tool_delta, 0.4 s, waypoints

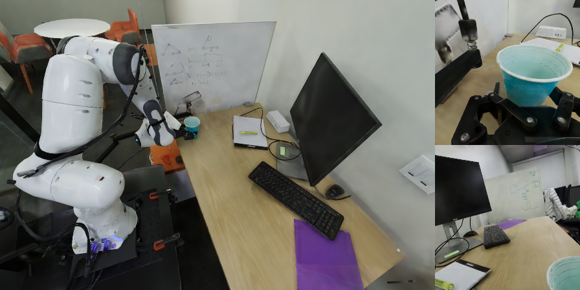R -104 744 803, 71 31 64, 67 0 -74, 88. Camera 800, 5 74 67, 100 -7 0

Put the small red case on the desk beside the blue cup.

R475489408500491499501
